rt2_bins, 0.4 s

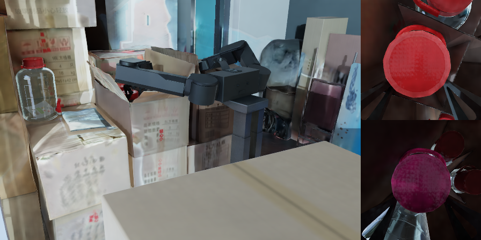R 593 -266 793, 31 22 -92, 58 -81 0, 99. L 554 199 843, 36 5 -93, 17 -99 1, 100. Camera -959 1178 1343, 70 -62 -34, -66 -75 0

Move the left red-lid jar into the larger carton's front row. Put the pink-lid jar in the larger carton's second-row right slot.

0 132 131 125 128 129 128 2 137 130 128 128 128 128 0
